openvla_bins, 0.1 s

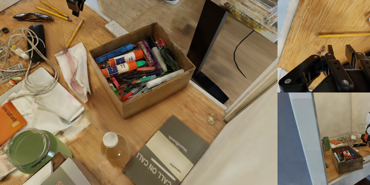R -201 -275 682, -34 42 84, -27 81 -51, 28. Camera 572, 0 -45 -89

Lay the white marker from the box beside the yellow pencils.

137 133 122 124 123 122 82
